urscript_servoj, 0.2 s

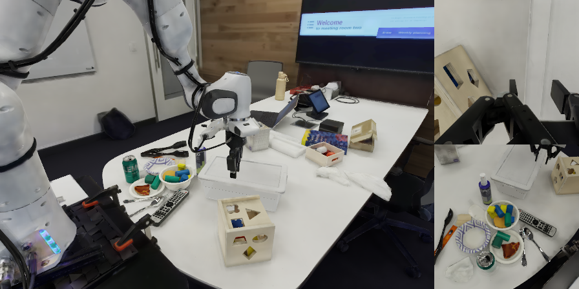R joints 2 34 -13 -119 11 151 45, 562 -119 169, -2 -1 -100, 91 42 -2, 44. Camera 0 -570 635, 65 62 -44, 69 -73 -1
servoj([0.0290, 0.5997, -0.2258, -2.0856, 0.1985, 2.6406, 0.7810])
rq_move(127)

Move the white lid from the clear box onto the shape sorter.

servoj([-0.0269, 0.6921, -0.1825, -2.0283, 0.2328, 2.6999, 0.7302])
rq_move(128)
